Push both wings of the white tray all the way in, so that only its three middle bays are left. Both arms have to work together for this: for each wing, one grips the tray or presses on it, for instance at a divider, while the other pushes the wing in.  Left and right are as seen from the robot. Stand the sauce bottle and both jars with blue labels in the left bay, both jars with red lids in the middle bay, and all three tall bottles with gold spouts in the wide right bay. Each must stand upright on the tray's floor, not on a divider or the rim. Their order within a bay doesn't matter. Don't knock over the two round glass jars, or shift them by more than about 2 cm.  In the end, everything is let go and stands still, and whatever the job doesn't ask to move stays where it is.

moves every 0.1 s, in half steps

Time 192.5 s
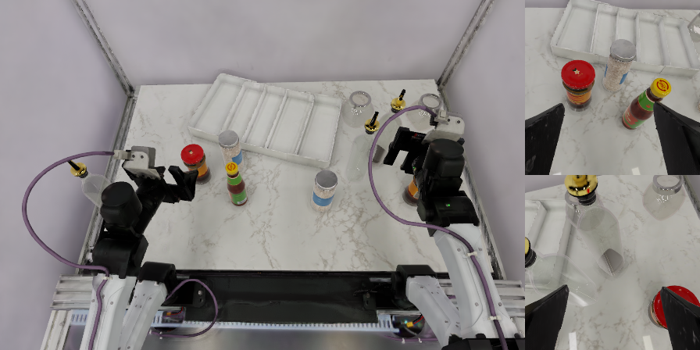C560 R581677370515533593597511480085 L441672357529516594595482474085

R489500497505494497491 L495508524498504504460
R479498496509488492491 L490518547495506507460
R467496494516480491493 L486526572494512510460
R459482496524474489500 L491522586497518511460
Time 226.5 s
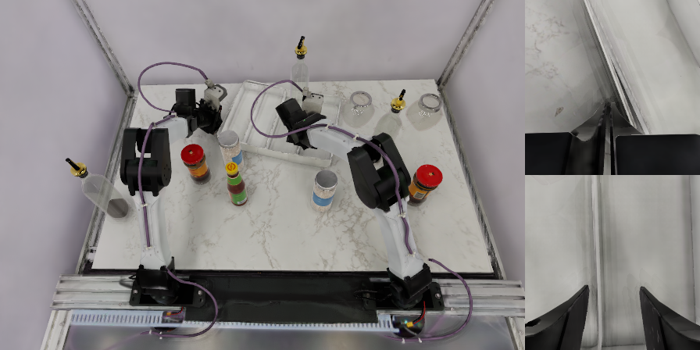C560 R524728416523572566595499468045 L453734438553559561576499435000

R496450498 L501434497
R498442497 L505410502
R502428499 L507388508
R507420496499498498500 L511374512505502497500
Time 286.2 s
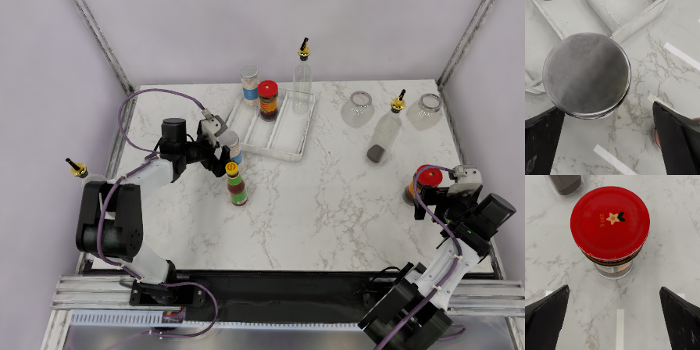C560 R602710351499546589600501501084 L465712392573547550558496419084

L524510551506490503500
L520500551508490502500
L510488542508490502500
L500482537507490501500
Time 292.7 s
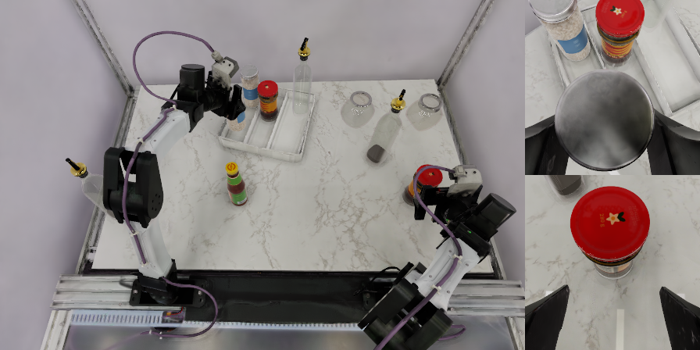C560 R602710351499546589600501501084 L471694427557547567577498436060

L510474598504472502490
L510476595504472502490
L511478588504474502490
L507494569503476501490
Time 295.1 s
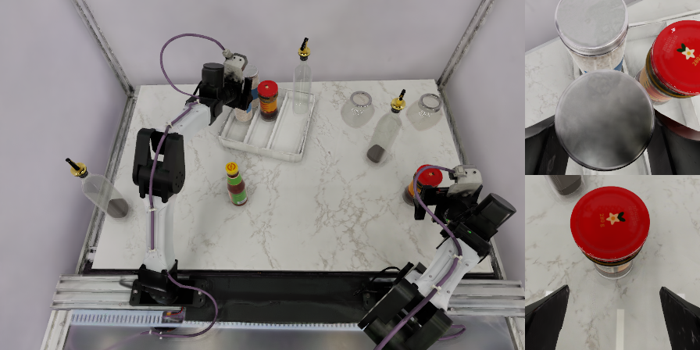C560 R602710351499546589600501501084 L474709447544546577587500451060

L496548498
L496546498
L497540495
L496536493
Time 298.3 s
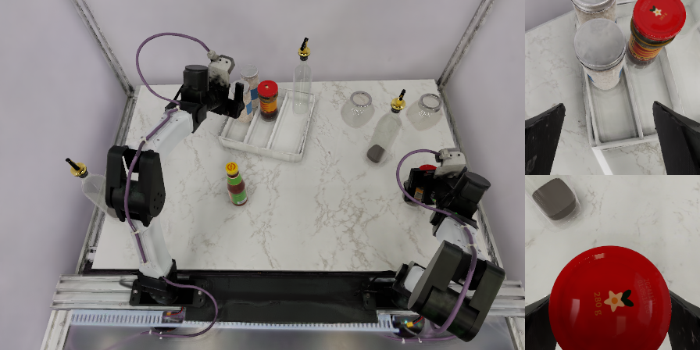C560 R601717367499546589600501501084 L466696428543550575587499452084

R499504498498500501460 L462446420508508498500
R499502498500500500460 L464448420510508497500
R497502499500500500460 L463460415510508497500
R499502498500500500460 L476460442511508499500
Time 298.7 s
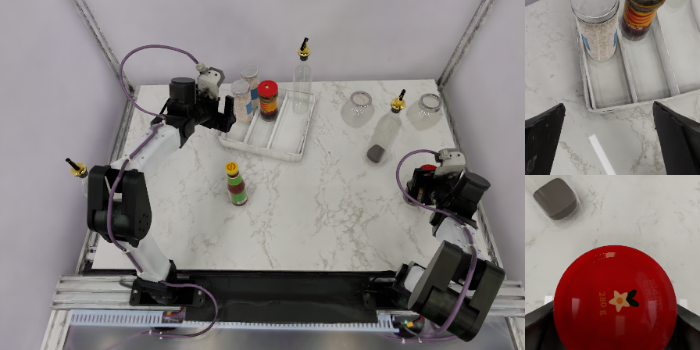C560 R601717367498546589600501501064 L460695414544551574587498451084

R499502498500500500460 L477460444512508498500
R499502498498500501460 L476462442512510498500
L469472421510510497500
L476464445512508498500
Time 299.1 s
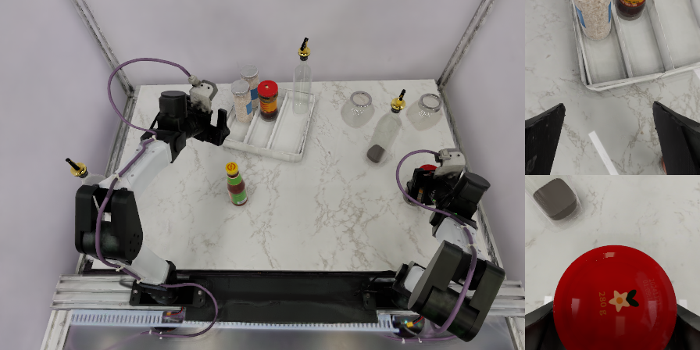C560 R601717367498546589600501501064 L456695404545551573586498449084

L479462443512508498500
L480470436511510499500
L473484416506510499500
L478480437508508498500
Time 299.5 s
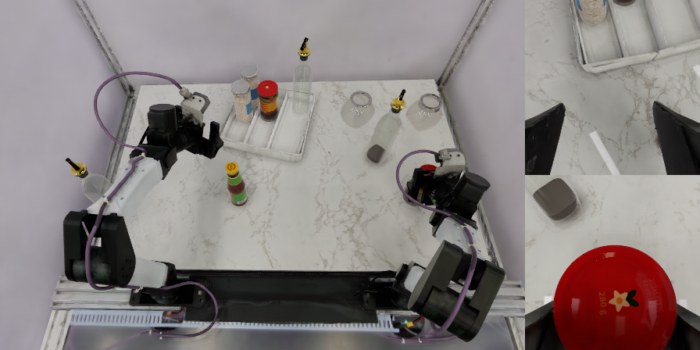C560 R601717367498546589600501501064 L452694394546550573585498448084

R499494498 L485478437508508498500
R499484498 L488488431506508499500
R499476498 L483498413502508499500
R500476500 L485490433503508498500
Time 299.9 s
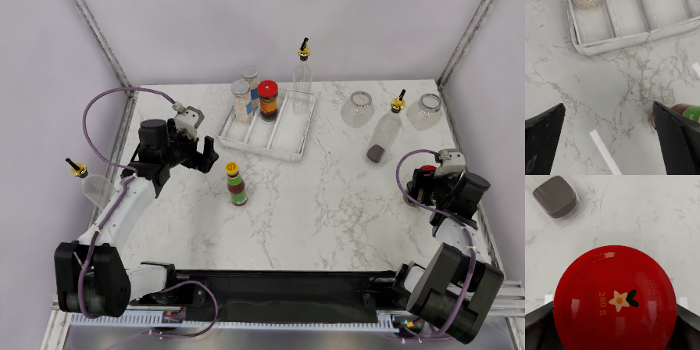C560 R600717366499547588600501501064 L449694384547549573584499446084

R502462503 L494488432504508500500
R502448508 L501498426502508499500
R503434510 L504510406500508500500
R505434513509498495490 L503502429502506499500
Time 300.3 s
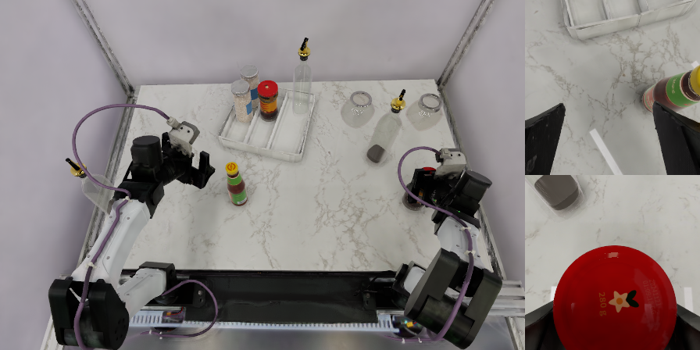C560 R599717364498553585600505500064 L448694373548548574584500446084

R506420519514498492490 L515500434
R510404526517498490490 L529508430
R512392530521498488490 L538516417
R514392536525496488490 L524508436
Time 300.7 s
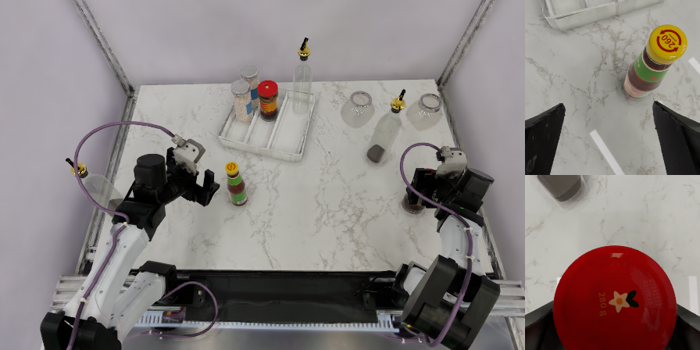C560 R599715362497557582600507498064 L453695362551546572581501442084

R516390539527496487490 L522506453497494499500
R515394538527496487490 L521512468496490500500
R515394538527496487490 L530520467493490499500
R515394538529496486490 L524516470496490500500
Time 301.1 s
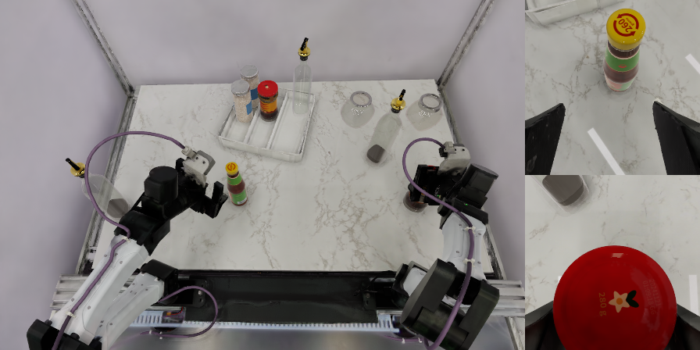C560 R599712362497558581600507498064 L458698355551548571581501441084

R516396539531496485490 L512506481499488498500
R516402539531496485490 L507502496502488496500
R516408539531496485490 L505504504501490497500
R516410539531496485490 L507502512502492496500
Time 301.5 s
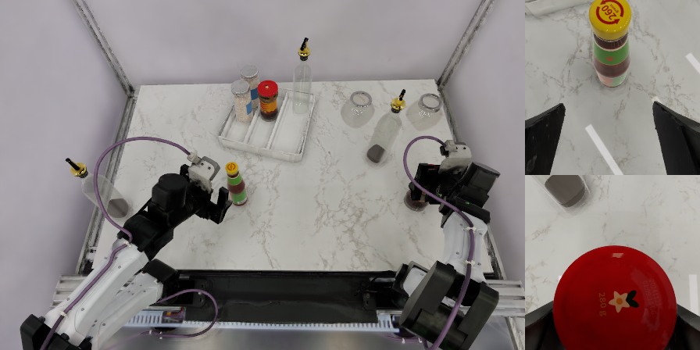C560 R599711361497558581600508498064 L460700353549550572582500443084

R516410539531496485490 L513492515506494494500
R516408539531496485490 L516494516506496494500
R516414539531496485490 L518492515507496496500
R512432533525496488490 L512488514509496495500
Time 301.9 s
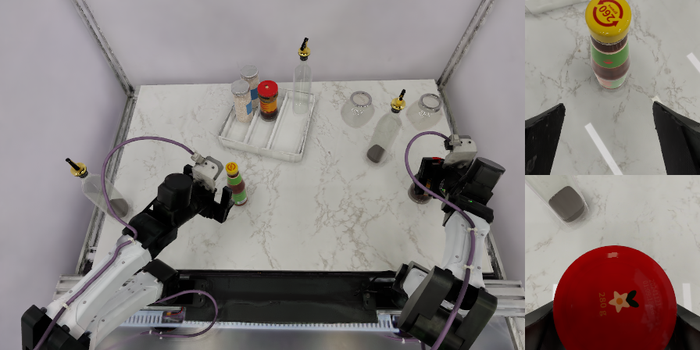C560 R600703364499552585600503499064 L461702354548550572583500444084

R506460522517496493490 L509484511508498493500
R501482513510496497490 L506482510508498493500
R500492509506496499490 L505482509506498494500
R501496506 L505482509506498494500
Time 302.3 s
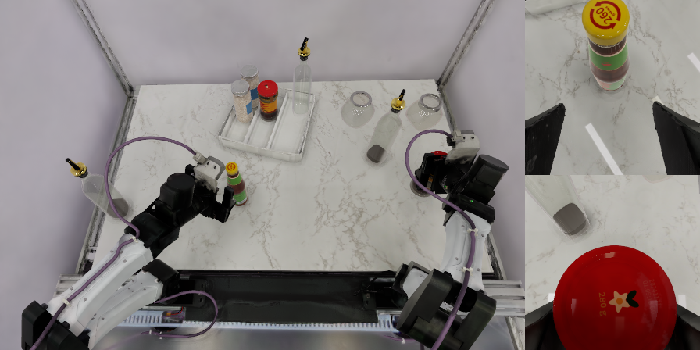C560 R600699366499547588600502501064 L462702354548550572583500445084

R502498503 L504480507506498494500
L504482507506498494500
R502506499 L503486505505498497500
R502508499 L502490503
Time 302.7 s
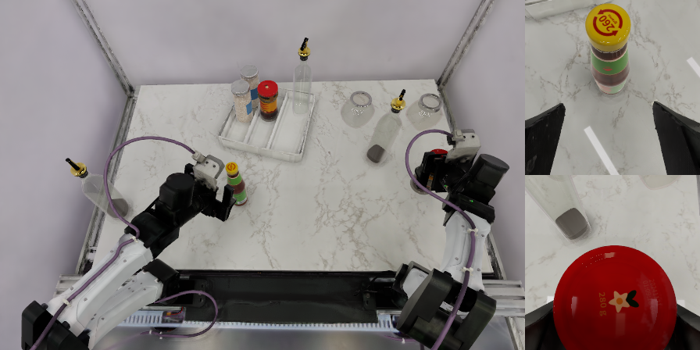C560 R600698367498546589600501502064 L462701355548548573584500445084

R501508497 L501492502
R501508497 L503496501
R501508497 L502496499
R501508497
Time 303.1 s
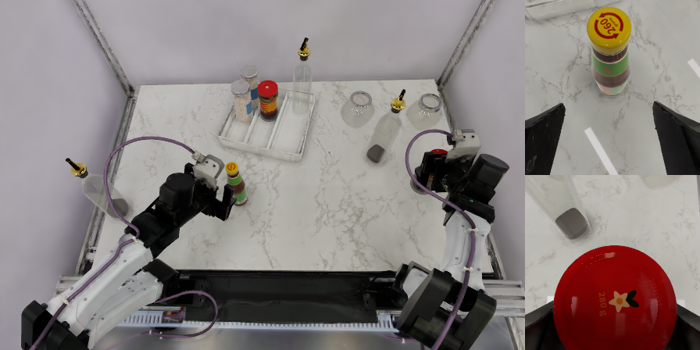C560 R600699367498546589600501502064 L462701355548548574584500446084

R501506497
R501506497
R501504497
R501504497
R481502506
R462502515
R439500526497498499490
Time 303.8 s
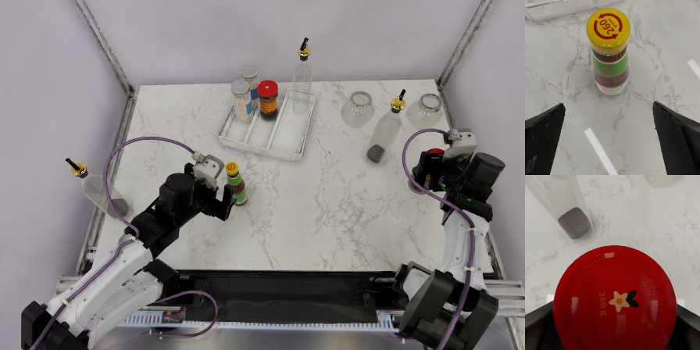C560 R597699368496547588600501504064 L462700355548547574584500446084

R422496533
R431494532
R439490535500510500490
R447488540502514499490
